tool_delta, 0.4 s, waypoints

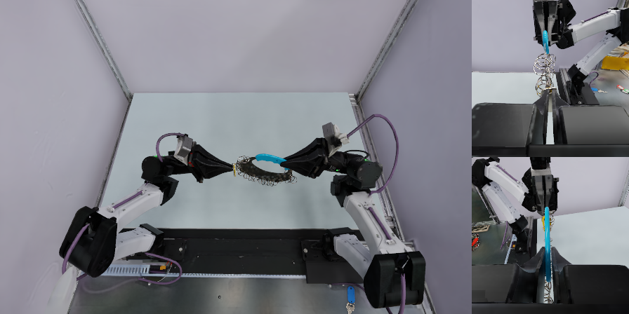R 130 619 357, -98 -15 10, 9 11 99, 7. L -33 645 359, 96 -27 -4, -6 -6 -100, 3. Camera 967, -1 86 52, 100 1 0

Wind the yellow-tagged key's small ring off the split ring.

R497512498494502504493 L515503501499502504497
